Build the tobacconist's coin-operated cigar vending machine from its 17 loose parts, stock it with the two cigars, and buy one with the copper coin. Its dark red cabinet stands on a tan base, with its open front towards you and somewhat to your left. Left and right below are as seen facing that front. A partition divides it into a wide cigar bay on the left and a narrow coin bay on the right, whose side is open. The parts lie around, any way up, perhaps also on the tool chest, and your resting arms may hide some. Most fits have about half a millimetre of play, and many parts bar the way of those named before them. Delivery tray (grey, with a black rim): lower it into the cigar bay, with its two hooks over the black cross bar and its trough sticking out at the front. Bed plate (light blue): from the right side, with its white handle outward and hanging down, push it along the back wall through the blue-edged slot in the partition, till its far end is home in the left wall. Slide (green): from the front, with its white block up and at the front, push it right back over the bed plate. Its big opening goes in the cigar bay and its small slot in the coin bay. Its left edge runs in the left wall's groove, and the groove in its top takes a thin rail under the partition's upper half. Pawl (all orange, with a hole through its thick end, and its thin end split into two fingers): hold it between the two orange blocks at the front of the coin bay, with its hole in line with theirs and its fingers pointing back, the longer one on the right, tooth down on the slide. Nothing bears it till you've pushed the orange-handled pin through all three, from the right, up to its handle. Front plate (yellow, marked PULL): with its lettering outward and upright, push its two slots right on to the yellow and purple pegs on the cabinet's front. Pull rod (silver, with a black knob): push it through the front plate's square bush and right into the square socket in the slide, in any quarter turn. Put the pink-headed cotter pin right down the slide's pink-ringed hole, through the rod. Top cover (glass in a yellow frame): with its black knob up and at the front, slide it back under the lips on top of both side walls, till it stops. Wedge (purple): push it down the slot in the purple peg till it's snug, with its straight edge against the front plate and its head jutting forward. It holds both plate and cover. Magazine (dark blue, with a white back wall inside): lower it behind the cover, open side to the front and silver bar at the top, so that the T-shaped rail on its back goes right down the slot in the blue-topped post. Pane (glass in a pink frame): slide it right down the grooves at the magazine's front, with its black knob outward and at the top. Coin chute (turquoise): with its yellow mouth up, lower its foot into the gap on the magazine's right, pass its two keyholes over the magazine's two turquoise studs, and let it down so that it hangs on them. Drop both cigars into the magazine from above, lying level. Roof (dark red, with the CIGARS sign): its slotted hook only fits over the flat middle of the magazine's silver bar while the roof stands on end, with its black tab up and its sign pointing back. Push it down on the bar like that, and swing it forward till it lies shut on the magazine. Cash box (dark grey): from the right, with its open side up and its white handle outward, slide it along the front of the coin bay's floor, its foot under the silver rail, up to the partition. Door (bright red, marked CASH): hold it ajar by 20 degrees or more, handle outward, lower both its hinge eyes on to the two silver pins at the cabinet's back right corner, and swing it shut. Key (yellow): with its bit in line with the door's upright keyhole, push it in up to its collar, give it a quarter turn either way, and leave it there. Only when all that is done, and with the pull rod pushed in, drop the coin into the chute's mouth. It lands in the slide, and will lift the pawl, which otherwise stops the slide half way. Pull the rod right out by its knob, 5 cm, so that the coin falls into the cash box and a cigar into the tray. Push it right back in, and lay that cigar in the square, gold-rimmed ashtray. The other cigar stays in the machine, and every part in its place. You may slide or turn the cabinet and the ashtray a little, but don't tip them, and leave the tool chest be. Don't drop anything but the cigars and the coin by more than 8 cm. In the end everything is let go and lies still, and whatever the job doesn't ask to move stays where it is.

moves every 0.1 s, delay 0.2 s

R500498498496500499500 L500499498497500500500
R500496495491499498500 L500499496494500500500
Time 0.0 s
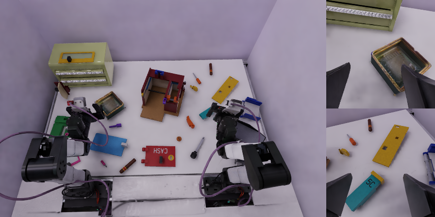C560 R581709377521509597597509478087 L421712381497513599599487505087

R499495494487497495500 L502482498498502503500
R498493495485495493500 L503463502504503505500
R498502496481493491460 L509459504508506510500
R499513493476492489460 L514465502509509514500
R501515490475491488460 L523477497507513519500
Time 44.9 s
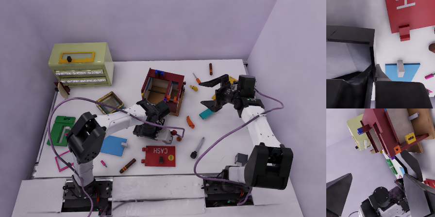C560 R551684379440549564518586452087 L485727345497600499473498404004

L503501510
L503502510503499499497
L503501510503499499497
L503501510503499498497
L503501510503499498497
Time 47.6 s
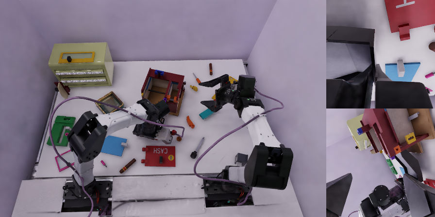C560 R551684379440549564518586452087 L485727345497600497472496404004

L500498503504498498497
L502498502504498498497
L504498501504498498497
L505498501504498498497
L507498501504498498497
L509498500504498498497
L509498500504498498497
L508498500504498498497
L507498502504498498497
L506498504503498498497
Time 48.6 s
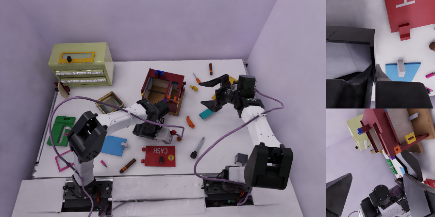C560 R551684379440549564518586452087 L485727345497600497472496404004

L505498505503498498497
L505498506504498498497
L504498507504498498497
L504498508504498498497
L504498508503498498497
L504498508504498498497
L504498508504498498497
L504498508504498498497
L504498508504498498497
L504498508504498498497
L504498508504498498497
L504498508504498498497
L504498508504498498497
L504498508504498498497
L504498508504498498497
L504498508504498498497
L504498508504498498497
L504498508504498498497
L504498508504498498497
L503498504504499498497
L503498501504499498497
L503498501504499498497
L502498498503499498497
L501498495503499498497
L501498495504499498497
L500498492503499498497
L500496490503499498497
L500494489503499499497
L500493489503499499497
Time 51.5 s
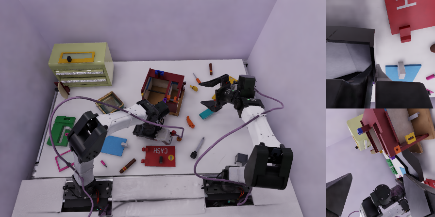C560 R551684379440549564518586452087 L485729345497600498472497404004

L499492489
L498491490
L498491490
L498491490
L497492491
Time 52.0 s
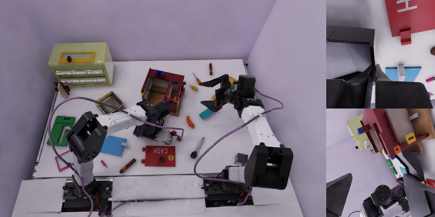C560 R551684379440549564518586452087 L485729345499600499473499404004

L496494492
L496497490
L495501490496501503497
L495503490495501503497
L495503492495501503497
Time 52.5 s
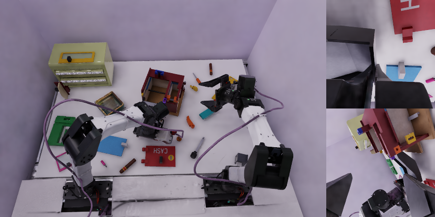C560 R551684379440549564518586452087 L486726345501600505475505403004

L496503493496501502497
L498503495497501501497
L499503497
L500503498
L501503499
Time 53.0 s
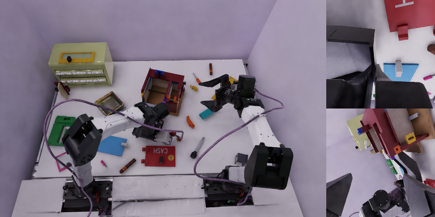C560 R551684379440549564518586452087 L484726344499600503474502403004

L501502500
hold
hold
hold
hold
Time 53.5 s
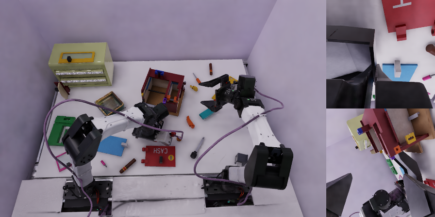C560 R551684379440549564518586452087 L484727343499600502474501403004

hold
L500501502
L500502503
L500502504500499501497
L501502505
L502500505
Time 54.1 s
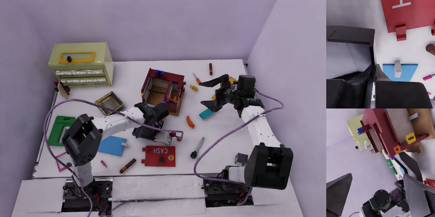C560 R551684379440549564518586452087 L484727343499600501473501404004

L503498505
L503496506
L504495506
L504495506
L503495506
L503496505
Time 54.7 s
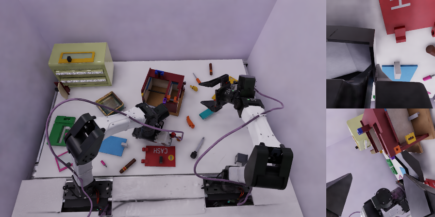C560 R551684379440549564518586452087 L484728343497600500473500404004

L500498503
L499499502
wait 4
L499501501
L500501503
L501501503
L502500503
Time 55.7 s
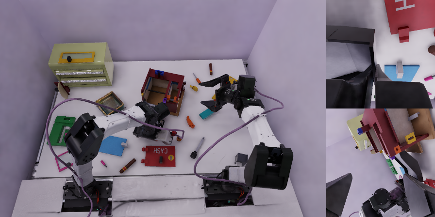C560 R551684379440549564518586452087 L485727344499600501474501404004

L502500503
L502499503
L502500504
L502500504
L502500505
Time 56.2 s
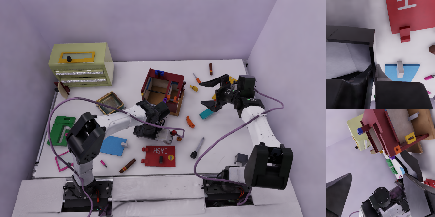C560 R551684379440549564518586452087 L485727345497600500474500403004

L502500506
L502500508
L503500509
L503499508
L502499506
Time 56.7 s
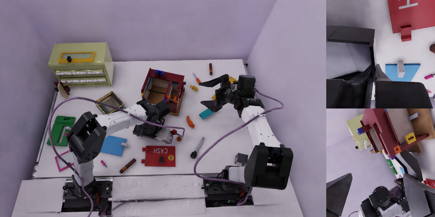C560 R551684379440549564518586452087 L485727346497600500474499403004

L501499505
L501499503
L501500503
L501500503
L502500503
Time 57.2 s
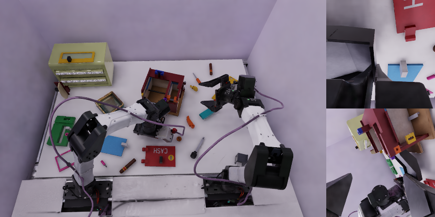C560 R551684379440549564518586452087 L486727347498600500474500403004

L501500502
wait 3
L502500507
L504500513
L505500519
L505500520
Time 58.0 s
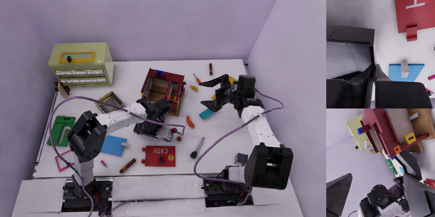C560 R551684379440549564518586452087 L486727349498600501474501403004

L503500519
L503499519
L504499520
L504499521
L504498522
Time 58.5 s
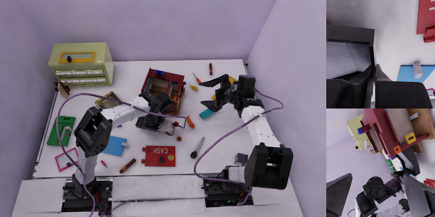C560 R551684379440549564518586452087 L488727356498600500474500403004

L504498523
L504499519
L503501515
L502503512
L502503510
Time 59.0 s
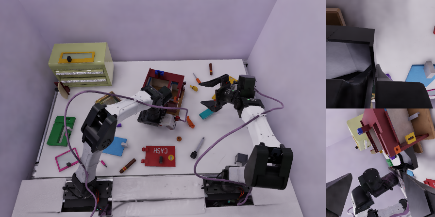C560 R551684379440549564518586452087 L490728363498600499474499403004

L501504508
L501505506
L500505504
L500506504
L500507503
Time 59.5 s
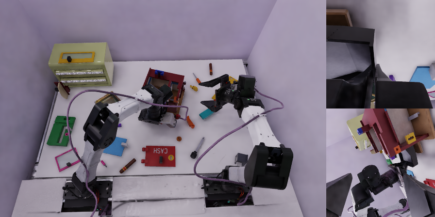C560 R551684379440549564518586452087 L491728365498600500474499403004

L500508504
L500510504
L500512504
L500513504
L500513503
L500514501
L499514500
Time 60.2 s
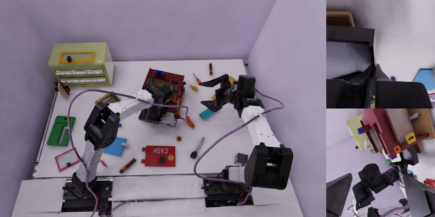C560 R551684379440549564518586452087 L491730366499600501474500403004

L499514500
L499513500
L499513500
L499513500
L499512500
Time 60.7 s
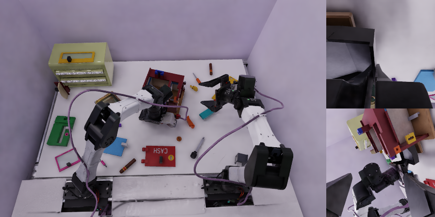C560 R551684379440549564518586452087 L491730367499600501474501403004

L499513500
L499511500
L499509500
L499505499
L499503499
L499502499
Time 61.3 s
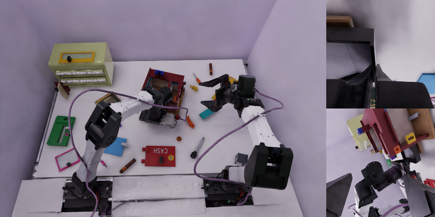C560 R551684379440549564518586452087 L491733367499600502474501403004

L499501499
L499501499
L498501499
L498501499
L498501499
L499501499
L499501499
hold
L498501499
L498501498
L498501497498501501496
L497501496497501501496
L497501495496501501496
L497500494496501501496
L496500493495501501496
L496500492494501501496
L496500492493501501496
L497500494494501501496
L497501495494501501496
L498501496495501500496
L498502497495501500496
